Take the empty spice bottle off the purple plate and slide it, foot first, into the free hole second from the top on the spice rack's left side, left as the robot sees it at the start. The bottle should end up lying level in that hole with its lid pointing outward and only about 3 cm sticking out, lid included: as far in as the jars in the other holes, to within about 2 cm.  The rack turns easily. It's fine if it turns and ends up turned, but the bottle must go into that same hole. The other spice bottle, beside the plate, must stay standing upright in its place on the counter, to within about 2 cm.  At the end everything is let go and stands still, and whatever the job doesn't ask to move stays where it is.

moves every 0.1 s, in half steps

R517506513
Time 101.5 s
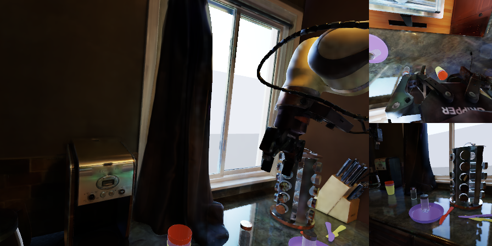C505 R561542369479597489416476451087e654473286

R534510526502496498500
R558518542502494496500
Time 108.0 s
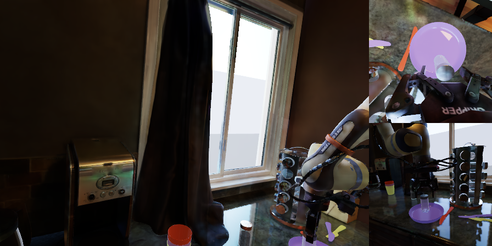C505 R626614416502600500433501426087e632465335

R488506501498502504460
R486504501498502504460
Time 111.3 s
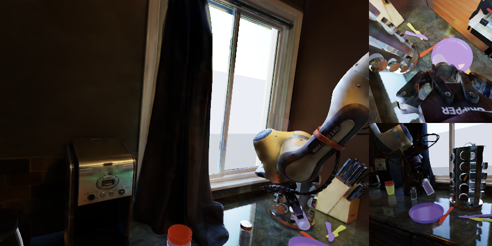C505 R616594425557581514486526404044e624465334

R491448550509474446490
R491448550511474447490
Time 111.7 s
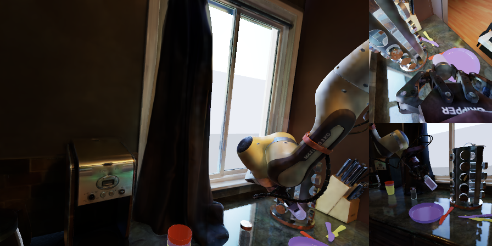C505 R614589431571566525509527404044e618467339

R489444553513472447490
R489444553513472447490
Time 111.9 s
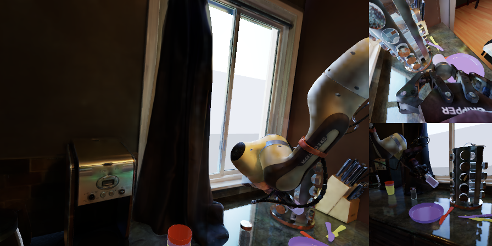C505 R613587433576557531520526405044e615468341

R489444553513470449490
R489444553513468449490
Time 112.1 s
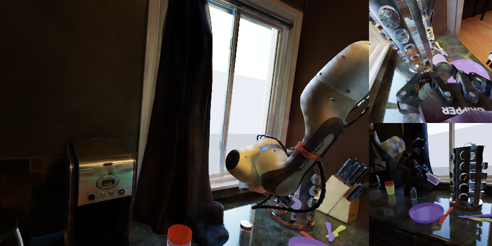C505 R612586436579547538530524408044e612470343

R489442551513468449490
R489442549511468449490
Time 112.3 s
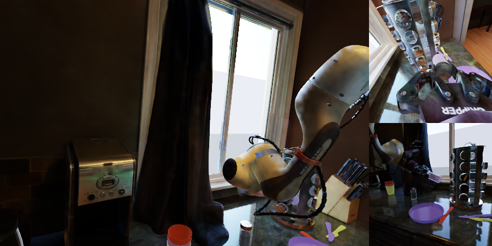C505 R611584439581538545541520411044e609471345

R489442549511468449490
R489442547511466449490
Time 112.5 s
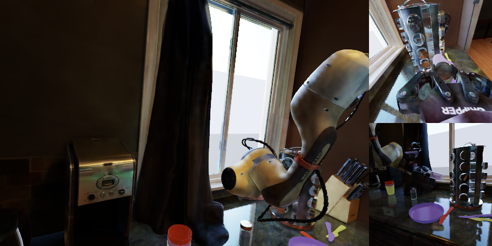C505 R610582442581528552550515415044e607473346

R491442546511466449490
R494444540513466453490
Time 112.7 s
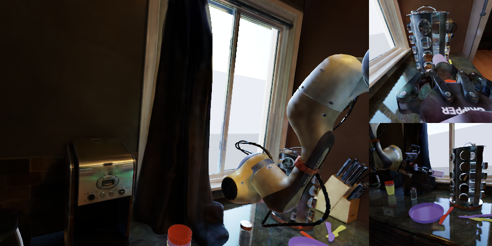C505 R610580445579519559558508419044e605474348

R498446532513468457490
R502444530512476467490
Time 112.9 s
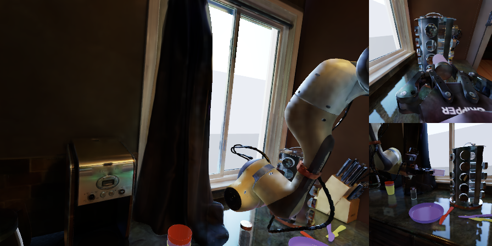C505 R610579447576511565565502424044e603475349

R508442531511482477490
R506446524511488485490
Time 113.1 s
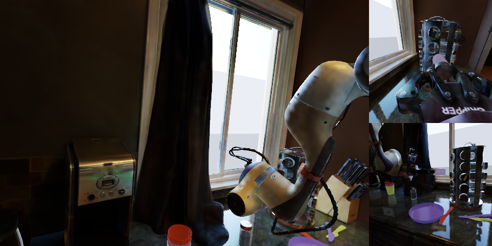C505 R610578449574507567567499426044e603475349

R503450518513492491490
R501454510512494495490
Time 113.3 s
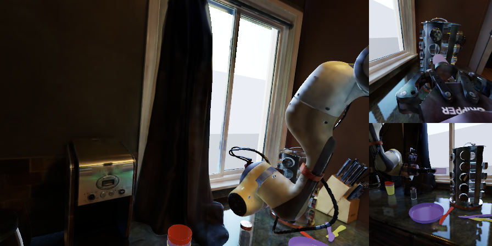C505 R611578450573506568568498427044e603475349

R500458508512494495490
R500458506512494497490
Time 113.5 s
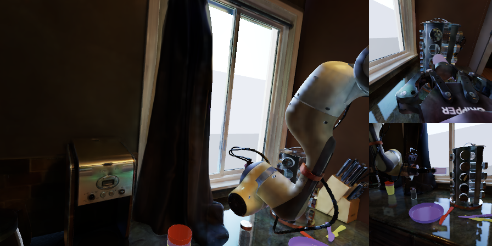C505 R610577450573505568568498427044e603475349

R500458506512494497490
R500464502510496499490
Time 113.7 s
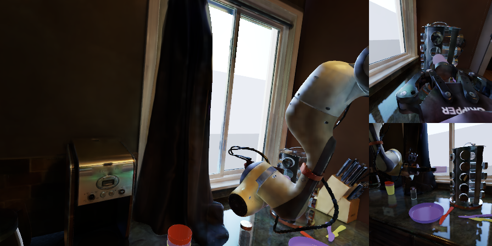C505 R610575451572503569569498428044e603475349

R500474500508498500490
R500484496
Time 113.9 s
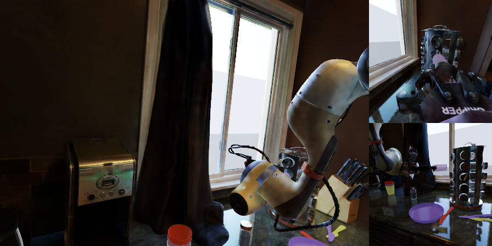C505 R611573451572501569569499428044e604474348

R500494496
hold
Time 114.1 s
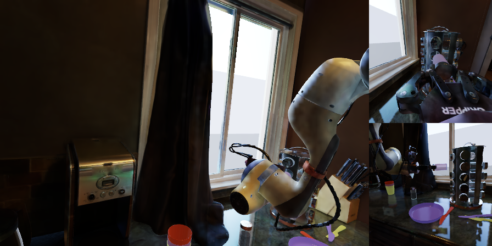C505 R611572451572501569569500428044e605474348

R498504498
R498504500
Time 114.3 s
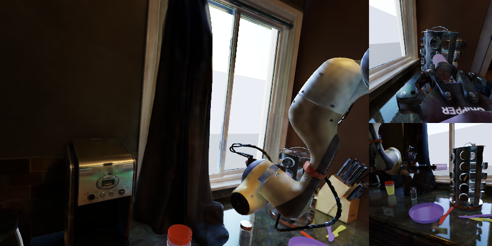C505 R611572450572501570570500428044e605474348

R498502500
R498502502
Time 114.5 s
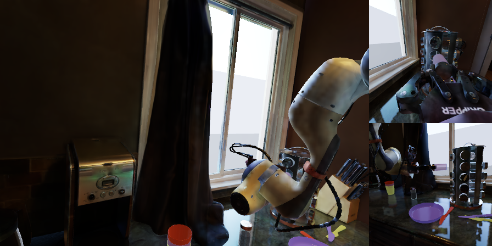C505 R611572450572501570570500428044e605474348

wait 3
R503498512
R509494523
R514494529
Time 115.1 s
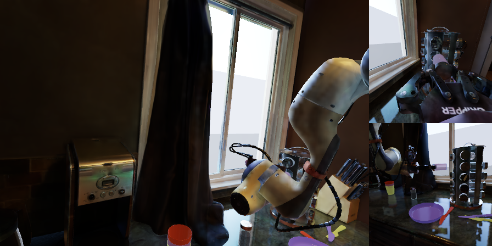C505 R610572451571501570570501429044e605474348

R520496535
R520500533
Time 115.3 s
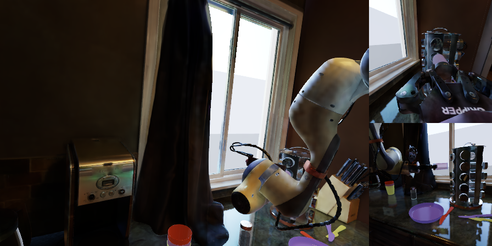C505 R612571452571500570570501429044e605474348

R518504531
R514508531
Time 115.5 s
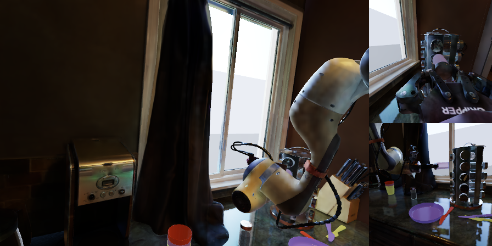C505 R613570453572499570570501428044e606474348

R514510533
R512512531494500502490
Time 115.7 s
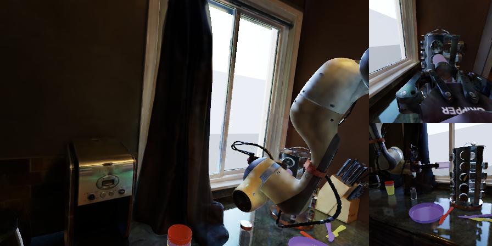C505 R613569454572498570570501428044e606474348

R512514531494500504490
R510516529494500504490
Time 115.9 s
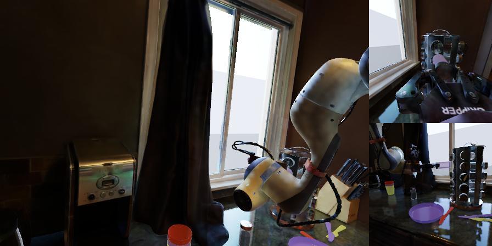C505 R614569455572498570570502428044e606474349

R508518527494500504490
R505518524492500503490
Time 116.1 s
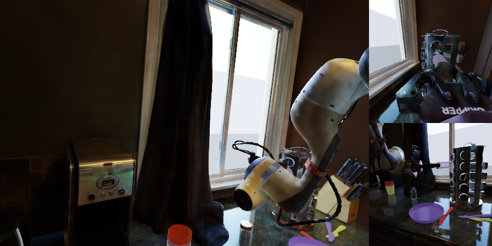C505 R615569456572499570570502428044e606474349

R503518522492500503490
R503516520494500502490
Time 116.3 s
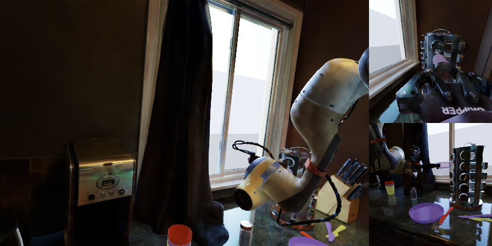C505 R615569456572499570570502428044e606474349

R503516520494500502490
R503516518494500502490
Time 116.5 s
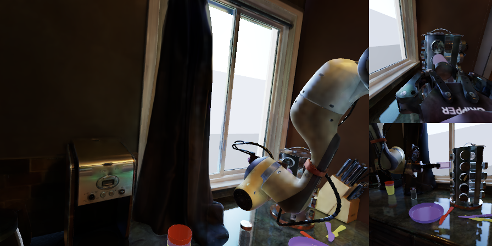C505 R615570456572499570570502428044e606474349

R503514516494500502490
R503508512
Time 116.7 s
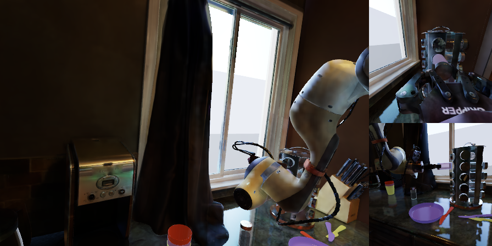C505 R615571458572501570570501428044e606474350

R502504508
hold
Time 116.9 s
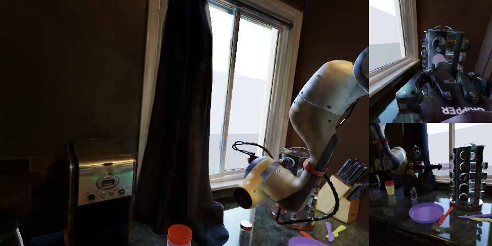C505 R615571458572501570570501428044e606475350

hold
hold
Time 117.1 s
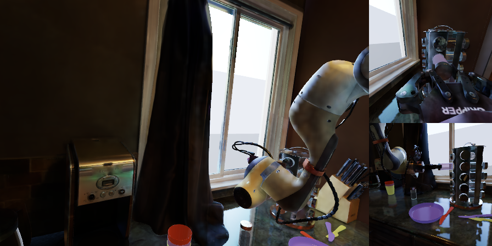C505 R615571459572501570570500428044e606475350

hold
R502498500
R504498504
R507498508
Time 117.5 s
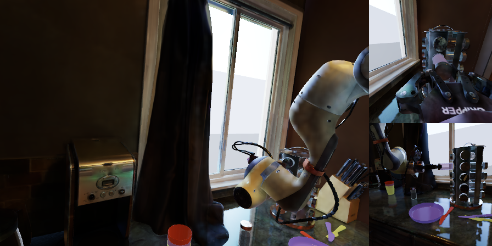C505 R615571459572501570570500428044e606475350

R509500511
R509500511
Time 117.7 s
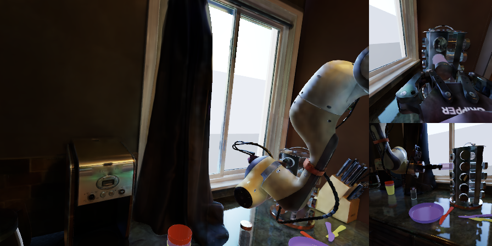C505 R616571459571501570570500429044e606475351

R505500508
R504500504
